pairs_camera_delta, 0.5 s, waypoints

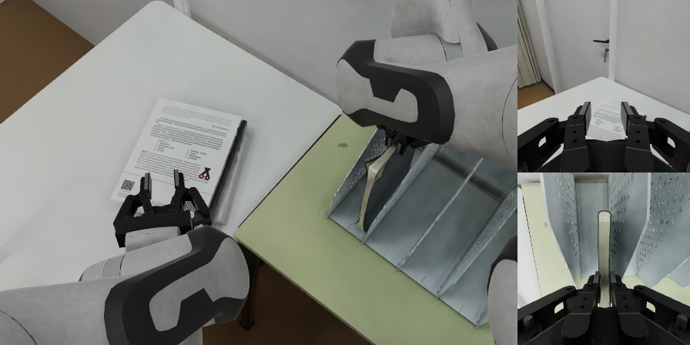R 227 -48 909, 6 55 83, 75 52 -40, 9. L -143 16 824, -13 -69 71, 99 -12 6, 35. Camera 985, 0 -50 -87

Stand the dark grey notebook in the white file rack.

R: position x=-1 y=-10 z=+11 rotation rx=+1.1 ry=-1.4 rz=-0.9 grip=-9 | L: position x=+0 y=+0 z=-1 rotation rx=+0.0 ry=+0.0 rz=+0.0
